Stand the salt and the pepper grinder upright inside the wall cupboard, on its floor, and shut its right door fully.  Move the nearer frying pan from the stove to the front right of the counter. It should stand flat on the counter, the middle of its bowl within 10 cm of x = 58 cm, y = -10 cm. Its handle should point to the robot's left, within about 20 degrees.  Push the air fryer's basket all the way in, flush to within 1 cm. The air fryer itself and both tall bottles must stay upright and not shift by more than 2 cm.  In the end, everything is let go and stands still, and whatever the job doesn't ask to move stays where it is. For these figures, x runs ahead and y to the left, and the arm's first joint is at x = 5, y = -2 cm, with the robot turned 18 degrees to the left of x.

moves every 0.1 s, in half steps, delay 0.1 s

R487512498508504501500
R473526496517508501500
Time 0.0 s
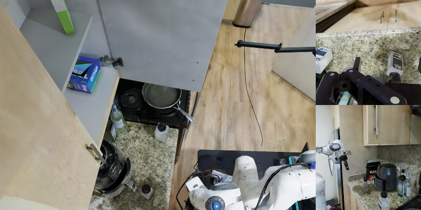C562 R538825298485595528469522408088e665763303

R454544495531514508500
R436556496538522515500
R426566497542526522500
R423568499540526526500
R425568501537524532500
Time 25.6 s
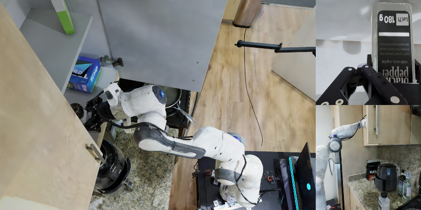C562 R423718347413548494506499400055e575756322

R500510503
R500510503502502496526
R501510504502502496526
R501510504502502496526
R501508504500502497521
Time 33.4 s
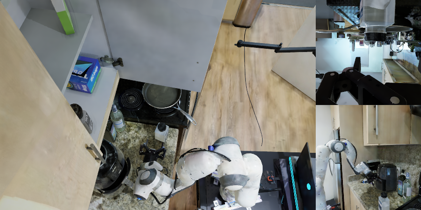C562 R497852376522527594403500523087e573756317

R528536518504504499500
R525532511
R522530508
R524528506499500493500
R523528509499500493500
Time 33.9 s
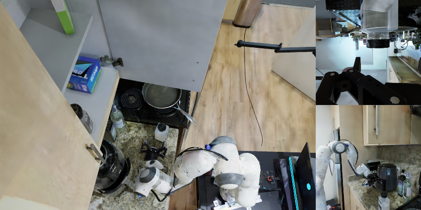C562 R499855380524525594403497525087e571758318

R523528509499500493500
R523530512499500493500
R522528510499500493500
R521526506496498493500
R520522502496498493500
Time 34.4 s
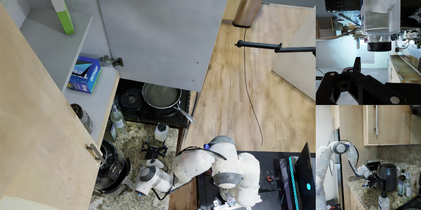C562 R500857382524524594403497526087e570759319

R519520497496498493500
R519520497496498493500
R519520497496498493500
R519518497496498493500
R514514498496498495500
R509506498
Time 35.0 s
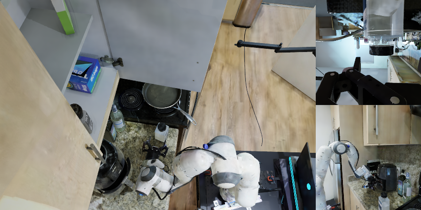C562 R502860382525524594403499526087e569759319

R504500499
R502494499
R502492499
R500492497
R502492499
R502492499
R502492499
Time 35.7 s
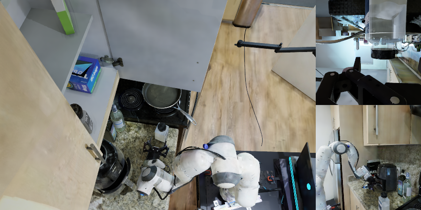C562 R502860382524524594403500525087e569759319

R502494499
R503496497
R503500497
R503502497
hold
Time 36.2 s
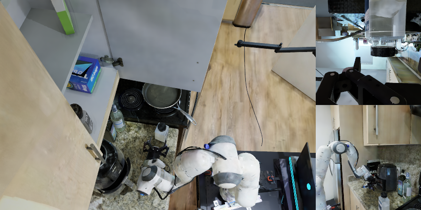C562 R502859382524525594403500525087e570758319

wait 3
R504504517
R508508535
R512512555
R515512571
R516512581
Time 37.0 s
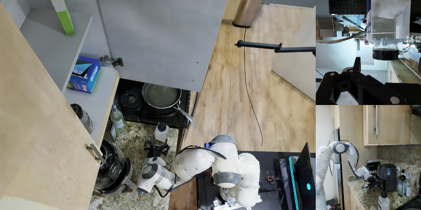C562 R504861387525525593404500526087e570758320

R517512585
R515512579
R514512572
R509510560
R507508552
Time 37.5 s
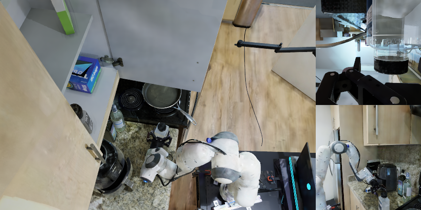C562 R508863401526526593404500527087e571758324

R503506537
R498506525
R494504518
R493504514
R493504514
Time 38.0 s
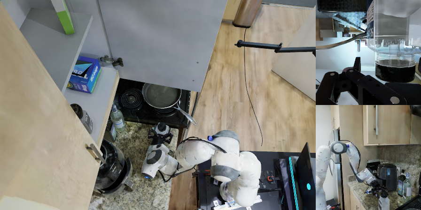C562 R509863404526526593404500527087e571758325

R493504514
R493504514503496500460
R496506511502498499460
R498506507502500499460
R496506501500500500460
R495508497500500500460
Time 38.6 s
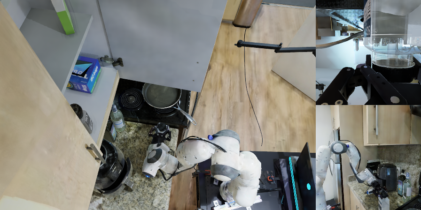C562 R509863406524525594403500525055e572758326

R496508495500500500460
R496506495500500500460
R496506495500500500460
R497496497
R497486497
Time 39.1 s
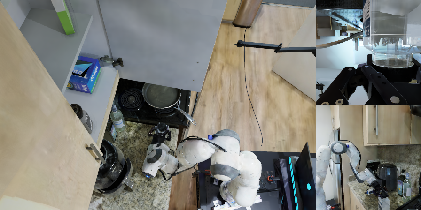C562 R508863406524525594403500525055e572758326

R497466497
R497446497
R494414492
R492382491500498500490
R488340486501494502490
R497356490
R499340483501494502490
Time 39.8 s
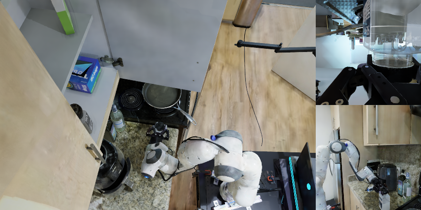C562 R503852404520524595402501521055e577755324

R501334476498490501490
R497322469497486500490
R505356472498490501490
R507348468498486501490
R504344465498482501490
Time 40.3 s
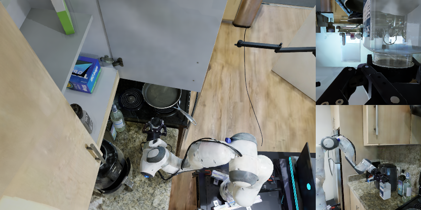C562 R498830401512524596401500512055e589749318

R496330461498474501490
R503356469498480501490
R503346466500476503490
R500342463501470502490
R492328460501462502490
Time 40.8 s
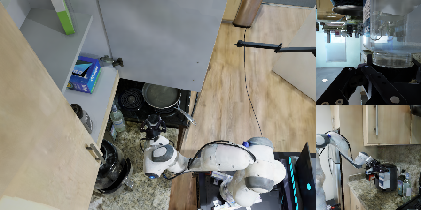C562 R493809396497525597400501497055e603746312

R504356471501470502490
R505344472503466503490
R502340472504460502490
R493326467503452503490
R504354473504464505490
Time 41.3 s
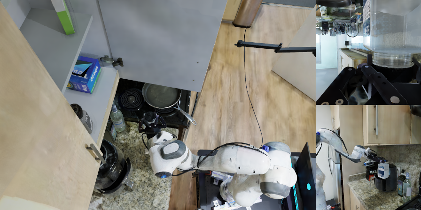C562 R487789390474527593404501473055e617745307

R504346473505462506490
R498346470505456506490
R487336466504448505490
R498360476504462505490
R499354477504462507490
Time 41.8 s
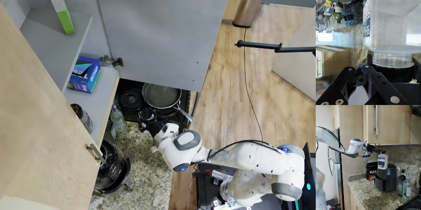C562 R483769385450526583415502448055e628746306

R492352472501458507490
R483342464498450507490
R482326466498446507490
R493356477499462508490
R492356478501460510490
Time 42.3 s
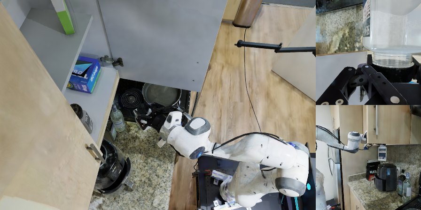C562 R478750380430527566433503426055e633747311

R487358475498456510490
R477344470498448510490
R473330471498446510490
R467328473499446511490
R464332476496446511490
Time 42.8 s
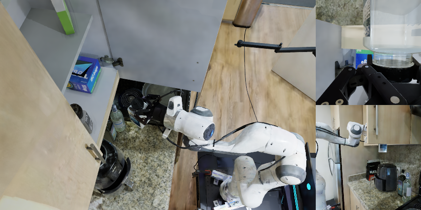C562 R471730374414528542457503410055e632748323

R465346483495452510490
R467360489494458508490
R465368493494464508490
R463372497494466508490
R459376501495472507490
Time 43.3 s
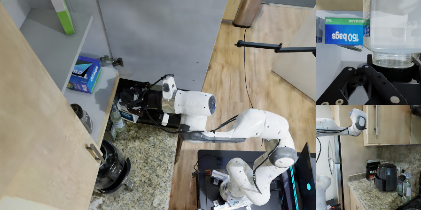C562 R462710370405527519481503402055e623750338

R454380507495478507490e399502514
R457394510495486507490
R462406511498494507490
R477426507498498507490
R491442505498500507490
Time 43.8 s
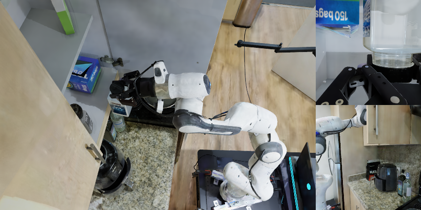C562 R455698370404527510490501400055e611750341

R501458507497498505490
R505468512497498505490
R504472515495498507490
R503474513495496507490
R503476510497498505490
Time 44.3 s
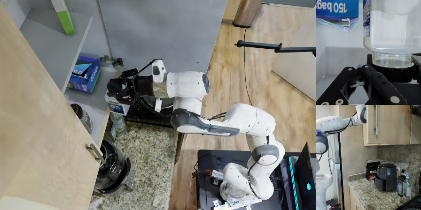C562 R454695371404526510490501401055e608750339

R501482504
R500490497
R499498496
R499504496
R500504500
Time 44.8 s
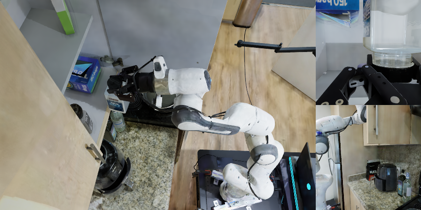C562 R455692371403524509491500400055e607750340

R500504500
R500504503
R500504503
hold
R490502503
R480504504
R467502504500500503490
R459496501
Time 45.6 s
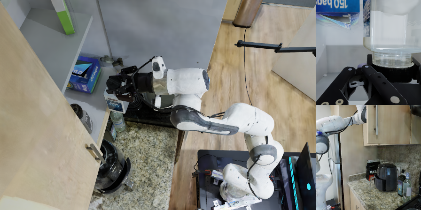C562 R453694372404525509490499400055e605750339

R456490498
R455488499502500506490
R456486498502500506490
R456488500501498507490
R457492502500498506490
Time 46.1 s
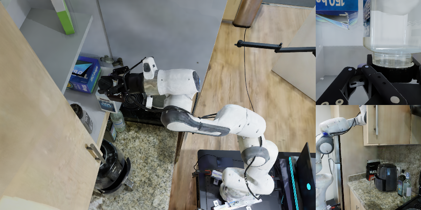C562 R445694372403524510490500400055e597751338

R457494505
R453498506
R451502507501498504490
R444510508
R439516512
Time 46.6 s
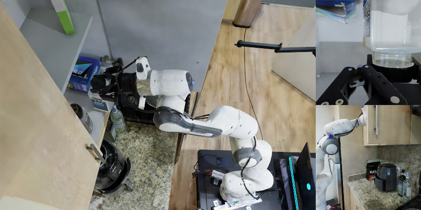C562 R439691371403521511489502401055e588754338

R433522514494496502490
R429524515491496502490
R431530514491496502490
R435534513493498501490
R442534512493498501490
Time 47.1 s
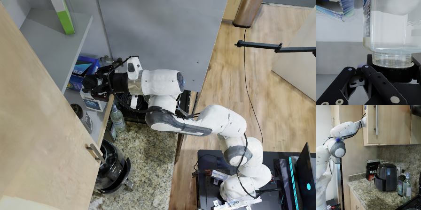C562 R431692372403521510491502400055e579758340

R457536510494500500490
R465538508494500500490
R474540506
R477540504496500498490
R479542502
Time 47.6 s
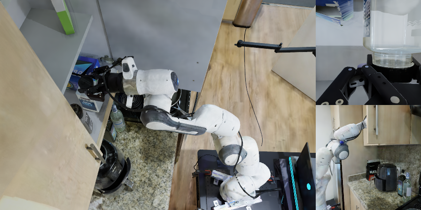C562 R427695374403521509491501400055e575761341

R480540501496500498490
R482534497
R483530496
R484524493
R484522493
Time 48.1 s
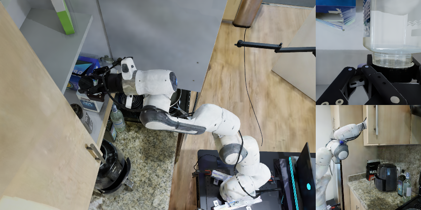C562 R427697374403522509491501400055e576761342

R485522494497500500526
R485522494497500500526
R486520496497500500526
R489516499497502500521
R490526503499500496509
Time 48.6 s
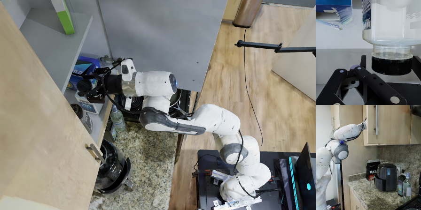C562 R426697373402520509491500400081e577761342

R490526506
R492520506
R494512505
R498504501
hold
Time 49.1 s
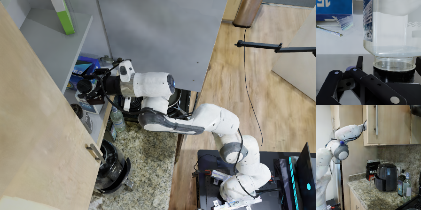C562 R425701374403522509491499400080e576761343

R502496496
R500496497
hold
hold
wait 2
R516496497
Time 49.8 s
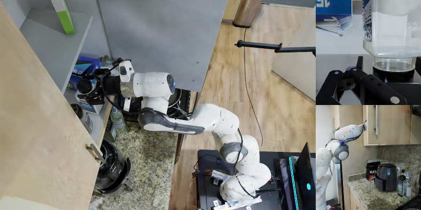C562 R425700374403522509491499400080e578761343

R530496495
R559494492
R583498493
R576508494
R579526491504506492500
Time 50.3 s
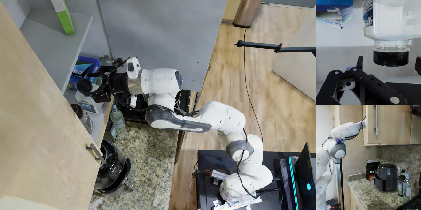C562 R435694374402519506494498400080e586757343

R575538487502506490500
R571542488501506489500
R576550494500506487478
R575556499497504484478
R577562498496502483478
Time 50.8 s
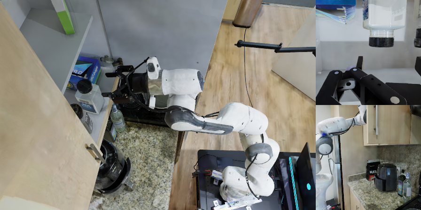C562 R452692370403522508492502400066e605751341

R580562498492500481470
R586560496490500482478
R590560495487498482478
R591562494487498482470
R593566492487496482478
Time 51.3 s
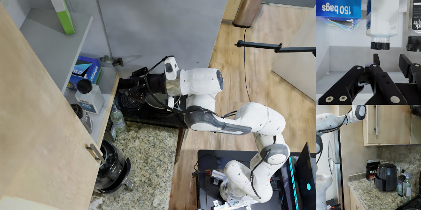C562 R469693370405530509491502400036e619750341

R590568492487498482478
R587572492488498479478
R586574490488498479486
R584574492489498478486
R584574492488500479500
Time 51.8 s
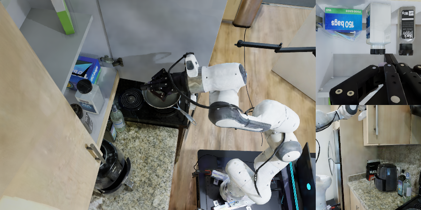C562 R488695369408538506494500400000e633754343

R584574492489500478500
R583574493489500478500
R581574494489500478500
R580574495488500479500
R580572495489500478500
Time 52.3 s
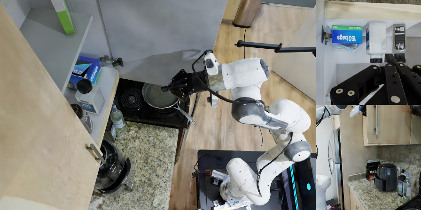C562 R507698370411546503495497400000e643758344

R578574497489500478500
R578572497490500479500
R577570498490500479500
R575570499490498479500
R575570502490498479500
